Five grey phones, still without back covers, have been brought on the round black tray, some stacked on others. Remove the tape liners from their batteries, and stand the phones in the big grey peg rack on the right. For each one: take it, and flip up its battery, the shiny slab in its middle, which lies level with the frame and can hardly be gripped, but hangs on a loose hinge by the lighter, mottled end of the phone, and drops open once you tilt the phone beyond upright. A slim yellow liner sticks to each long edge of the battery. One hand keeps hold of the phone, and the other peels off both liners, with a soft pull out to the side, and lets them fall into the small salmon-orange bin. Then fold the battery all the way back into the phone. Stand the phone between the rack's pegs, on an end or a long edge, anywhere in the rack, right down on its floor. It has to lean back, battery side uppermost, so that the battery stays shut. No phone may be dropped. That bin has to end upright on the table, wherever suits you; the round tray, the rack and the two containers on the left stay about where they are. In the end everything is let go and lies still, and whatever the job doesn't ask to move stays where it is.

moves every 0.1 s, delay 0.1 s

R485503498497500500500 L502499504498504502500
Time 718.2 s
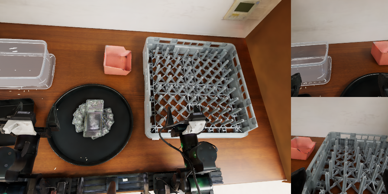C565 R554640304490507599599496510093 L434640300497506600600506503094

R471507496493501500500 L503497509495509504500
R466508496491504500500 L506495512494513505500
R490501499494512500500 L510487508497513505500
R496491500497517501500 L514474508501516506500
R489487500497516503500 L513469511502517507500
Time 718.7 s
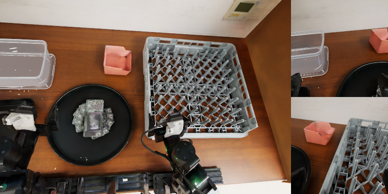C565 R537647301480521596597494522093 L434646303504519598600507495094

R477491499495513503500 L511471513500518508500
R488490501498514504500 L511474510502516507500
R486489502499514506500 L512473510503516508500
R478488501498512507500 L511473511502516508500
R467491500496510507500 L509471514501517509500
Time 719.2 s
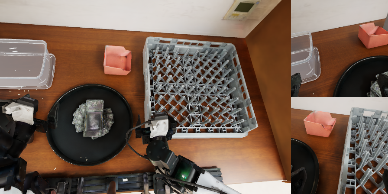C565 R527650299488533594598492515093 L436644307518527594597509478094

R477491501498509507500 L507474511502514508500
R475492501498509509500 L508475511502515508500
R470494500497508508500 L508475512502516508500
R459495499495507508500 L507473515501517509500
R469494500497506508500 L505474512504514508500
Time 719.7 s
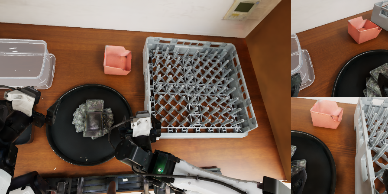C565 R514654297494544590599490512093 L438643311532537587592511462094

R467493500498506510500 L505475513504514508500
R464495500496506508500 L505475513503515508500
R456500498494505507500 L505474516502516508500
R465498499496505508500 L503474514505513507500
R463500498495504508500 L504474514505514508500
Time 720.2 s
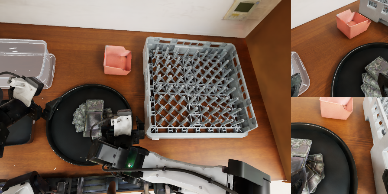C565 R501656296498553585599492508093 L440641314543547577584510447094

R460502497494504507500 L505476514503515507500
R452505496492503506500 L505475518503517508500
R462503497494502506500 L504476515505514507500
R462503496494502506500 L505477516505515507500
R459505495493502505500 L507477515504516507500
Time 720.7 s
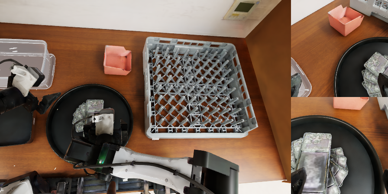C565 R488659294499561579600494505093 L440640318550555567575510435094

R454507495492502505500 L507477518503517507500
R462506496493502505500 L506478516505514506500
R476502497496502504500 L506478519504517506500
R486498498499501504500 L508478521500521507500
R491497499501501503500 L507478526501523508500
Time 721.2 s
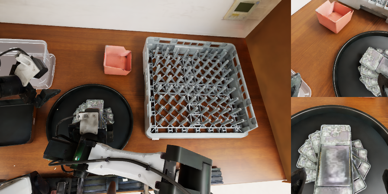C565 R477662292500568573600496503093 L442637321558564551563505422094

R492497500 L506478527504522508500
R493497500 L504481523505519508500
R493497501 L503484517507514506500
R494497501 L502487515506512505500
R497498501 L502488513504511505500
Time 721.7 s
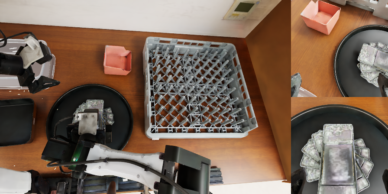C565 R475662292499568573600498503093 L443634327563571533544503410094

R499498501 L503488516503511505500
R500498501 L503489516503511504500
R500498502 L503489516503511504500
R500498501 L502490513504509503500
L501492511506506502500
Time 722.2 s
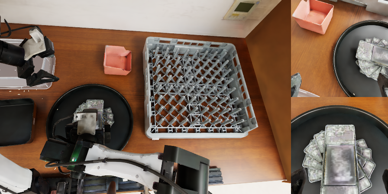C565 R474662292499568573600499503093 L444632330563575522533499406094

L501492508506504501500
L501492507505503500500
L501492507505503500500
L502492507505502500500
L502494505503502500500
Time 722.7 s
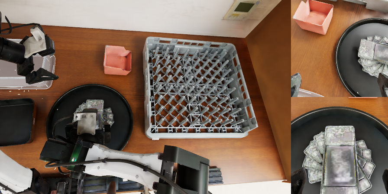C565 R474662292499567574600499503093 L444632332562575521530502405094

L502496503
L501497502
hold
hold
R498509508
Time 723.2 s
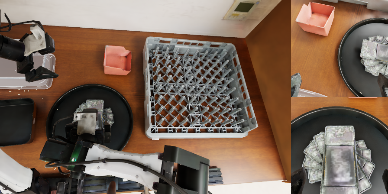C565 R474662292499567574600498503093 L444631333562575522529505404094

R497516514500499501500
R498520516
R506518512499498497500
R509521509498498496500
R508521507498498496500
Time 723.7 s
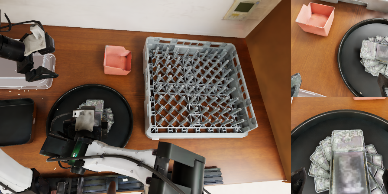C565 R471664296495565575600504503093 L444630333562575522528505404094

R508522507497498496500
R508521506497498496500
R507519506497498496500
R507519505497498496500
R507519505497498497500
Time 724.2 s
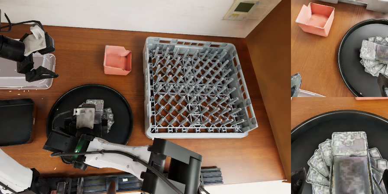C565 R470667299494565576600504504093 L444630333562575522528505404094

R508519504497498497500
R509517502496498496500
R509515500496498496500
R508513500496498497500
R508513500497499497500
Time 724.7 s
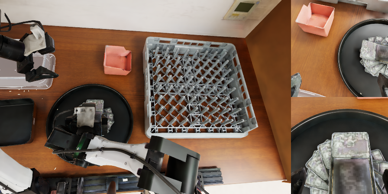C565 R470669301494565576600504505093 L444630333562575522528505404094

R508512500497499497500
R508512499497499497500
R507510499497499498500
R503506499
R501503500
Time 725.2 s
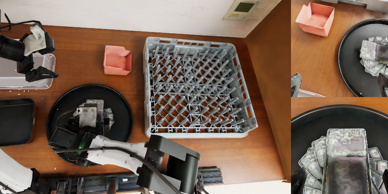C565 R472672301495567574600502505093 L444630333562575522528505404094

hold
hold
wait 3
R501504501500501499500
R502508502
R502511502500501498500
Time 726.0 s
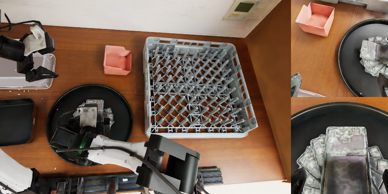C565 R472673301495567574600501506093 L444630333562575522528505404094

R502509502500501498500
R501508501500500498500
R500507502
R500508502500500498500
R501508501
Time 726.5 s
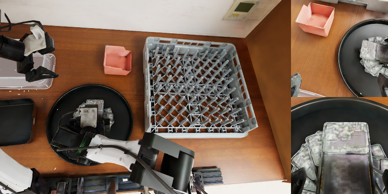C565 R472677301496568573600500506093 L444630333562575522528505404094

R500505501
hold
hold
R499499501
R499499501
hold
hold
hold
hold
hold
R499498500
R499498500
hold
hold
R499498501
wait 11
R500500500500500500461
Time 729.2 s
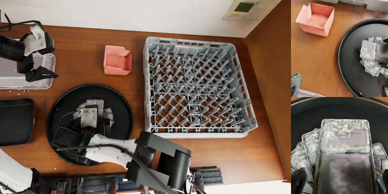C565 R472679302497568573600498505093 L444630333562575522528505404094

R500500500500500500461
R500500500500500500481
R500500499500500500482
R500500499500500500482
R500500499500500500482
R501489500501500501490
R502478501502499503490
R508469504507498502490
R513460508511496502490
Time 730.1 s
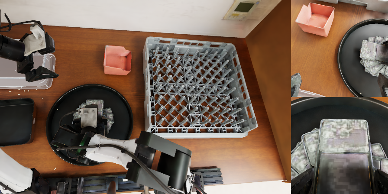C565 R473678302497568573600498506073 L444630333562575522528505404094

R522457513517494499490
R530459517521493495490
R537463518523493490490
R540465517523493486490
R540466516524492484490
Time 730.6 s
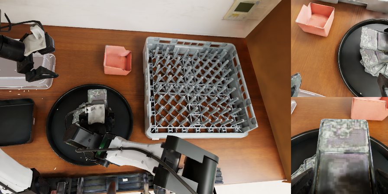C565 R479665308488550586599501514073 L444630333562575522528505404094

R539466515524492483490
R539468514523492480490
R538471513521492479490
R536473512521491479490
R531474511520489480490
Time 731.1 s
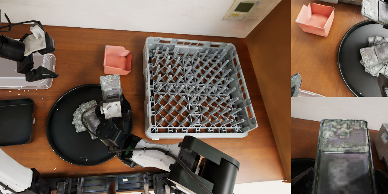C565 R493651316486519597598487517073 L444630333562575522528505404094

R526476510520487480490
R521475509520485481490
R508485503518486461490
R495497497515489440490
R488502493515493426490
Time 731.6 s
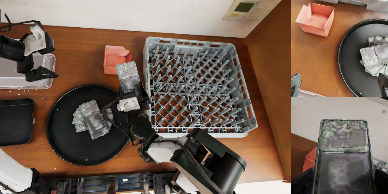C565 R507641324483497598590459514073 L444630333562575522528505404094

R489500492517495422490
R492500493518497419490
R494500494519498418490
R494500494519498418490
R494500494520498417490
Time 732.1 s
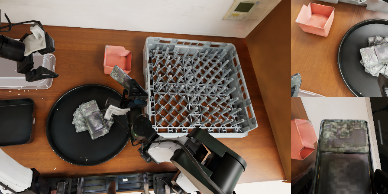C565 R506641323479497598518402501073 L444630333562575522528505404094

R497500495515490440490
R500500497509481463490
R501498497502475482490
R495491494500471494490
R487492490494473498490
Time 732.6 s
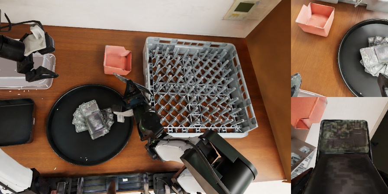C565 R510644326469504595457410490073 L444630333562575522528505404094

R484497488489478499490
R483493489488484501490 L514506497500503501460
R484482495491489504490 L527512495499506502460
R486477498493492506490 L537518491497508503460
R488479499493494506490 L538521486495508504470
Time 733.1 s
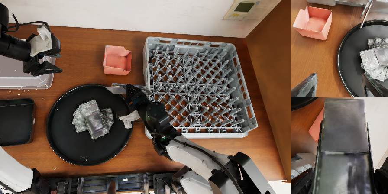C565 R509651324456530585448415504073 L450632333563575519523505403049

R490482500491496506490 L536521486495507504482
R490483500491496505490 L535520486495507505495
R490481501491497506490 L535521486495507505500
R489481501491497506490 L535523486495507505500
R489482501491497506490 L532525487495506505500
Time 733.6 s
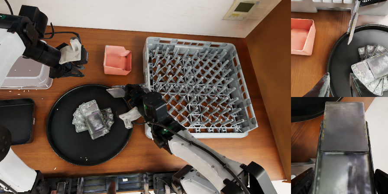C565 R510654323459549577444420521073 L467638330562578508509503400026

R489483502491497505490 L527527489495505505500
R489485502491497505490 L521529491494503505500
R489487502492497505490 L515529492494502505500
R489491501493497505490 L511526492494501505500
R489491501496497506490 L507524493496500504500
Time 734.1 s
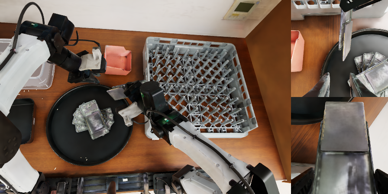C565 R510653323462562569441427534073 L479644328560580501500501400026

R489489501498497507490 L504522494496499503500
R490489500500497507490 L502522494496499503500
R490489500500497507490 L501520494496499503500
R490489499500497506490 L502521494496499503500
R490489499500497506490 L502521493496499503500
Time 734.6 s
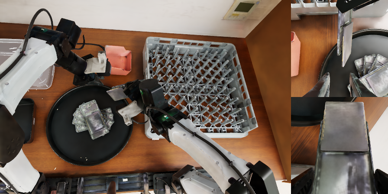C565 R509653324462564567441427536073 L482648327560580500499501400026

R492490500501497505490 L501520493496499503500
R495493499500498504490 L500517493496499503500
R497495499 L498515494497499502500
R499495500 L498513495497499502500
R500496501 L497513494496499502500
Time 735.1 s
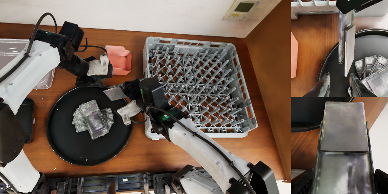C565 R507652323457563565444425535073 L483650327559581500499501400026

R500496501 L498511495497499502500
R500496501 L498511495497499502500
R500497501 L498510496497500502500
R501498500 L498506497
L499504498
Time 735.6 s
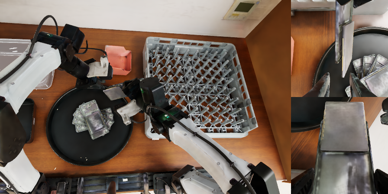C565 R507651323456562565444425535073 L482653326558581498500498400026

L499501498
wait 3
L501502499
L502504497501500501500
L503506495500500502500
L503504495
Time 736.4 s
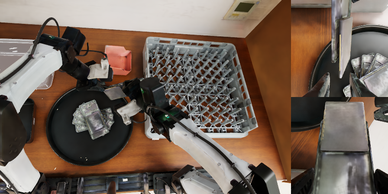C565 R507651323456562565444424534073 L483655325557582496499496400026

L502500498
L500497500
L500493502
L500493502
L500493502
L500493502
L500493502
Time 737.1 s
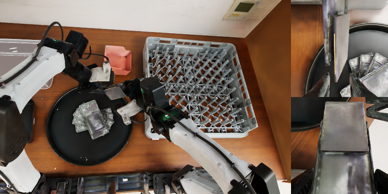C565 R507651323456562565444424534073 L483657324556583495499495400026

L500493501
L500493501
L500494501
L500496501
hold
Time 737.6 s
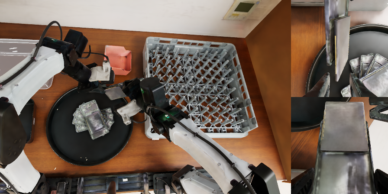C565 R507651323456562565444424534073 L483656324556583497499497400025

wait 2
L501502501
L503504502
L503505502499500501500
L503507499
L503507499
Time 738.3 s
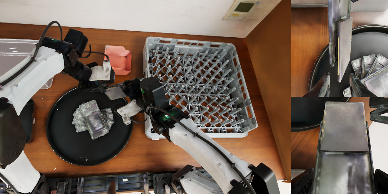C565 R507651323456562565444424534073 L484656325556583498499498400025

L503508500
L502508500
L502508500497500501500
L501508499497500501500
L501508500
L501508500
L501508500
L501508500
L501507500
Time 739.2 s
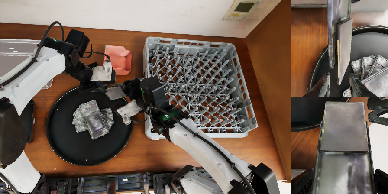C565 R507651323456562565444424534073 L484656324556583498500498400025

L501504500
hold
hold
hold
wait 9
L500501500
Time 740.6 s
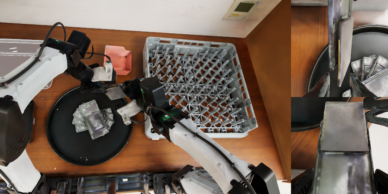C565 R507651323456562565444424535073 L485658324556583497500496400025

L501501500
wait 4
L499501500499500500475
L499501500499500500475
L500500501500500500493
hold
hold
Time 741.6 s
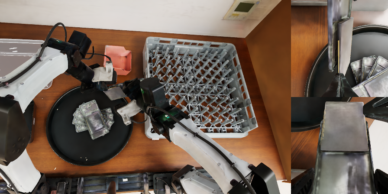C565 R507651323457562565444425535073 L485658324556583496499496400001

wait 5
L498498501501501503499
L497496502502502506499
L495494504504503509499
L494492505505503512499
L492491506506504513499
R500502500 L491490508507504514499
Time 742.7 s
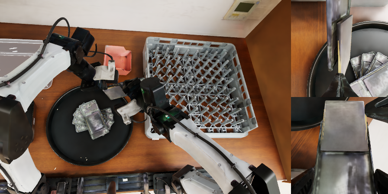C565 R507650324456561566445424534073 L484656325548587495498495400001

R500503500 L489488509507505515499
R500503500 L488486510508505515499
R500503500 L488484511508505514499
L486486509506505515499
L487489508505506515499
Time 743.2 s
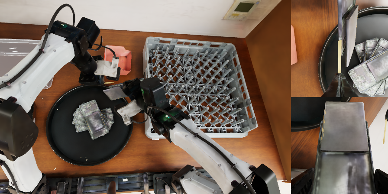C565 R507651323456562565444424534073 L481650328532595499494501400001

L487490508505506515499
R499499501 L490494505504505511499
R499498501 L493498503503504507499
R499498501 L496502500501503504499
R499498501 L498503499500502503499
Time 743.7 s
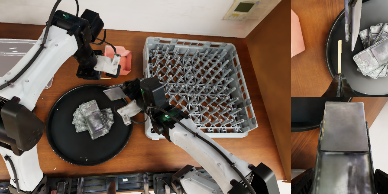C565 R507651323457562565444425535073 L478646330520598502490504401001

R499498501 L499502499
R499498501 L499502498
R499498501
R499498501
R499498501
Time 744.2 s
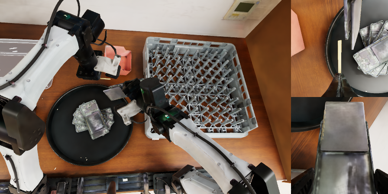C565 R507651323457562565444425535073 L477646330518598502489504401001

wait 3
L503507511499495494499
L507514523498490488499
L511520532496485483499
L511522536494481480499
L512517538495479479499
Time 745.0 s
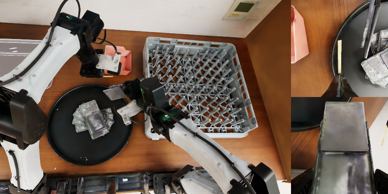C565 R507651323457562565444425535073 L479652336525597502495503400001

L515511537496479478499
L516509537496479477499
L515510537495479477499
L513512537494479476499
L513512537493480476499
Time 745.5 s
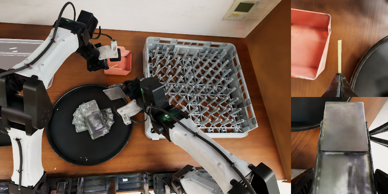C565 R507651323456562565444425535073 L484661352546588510519501402001

L508505524493485482499
L508505521493486484499
L509501524496487484499
L507502525496487484499
L502503516494490488499
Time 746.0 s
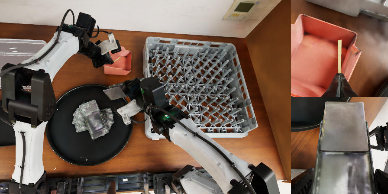C565 R507651323456562565444425534073 L488666363560578517535494407001

L501502514494491489499
L502499516497491490499
L502498517498492490499
L500499514497493491499
L499502512496493491499
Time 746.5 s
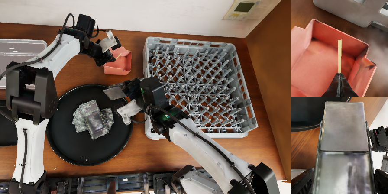C565 R507651323456562565444424535073 L490669368565573521543488410001

L499502513497493492499
L499501512497494492499
L498502510496494492499
L497502507496496494499
L496500505497497495499
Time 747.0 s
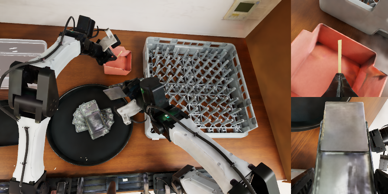C565 R507651323456562565444424535073 L491670371568569524547484413001

L496498505498497496499
L496497505499498496499
L496497505499498496499
L496497505499498496499
L497498504499498497499
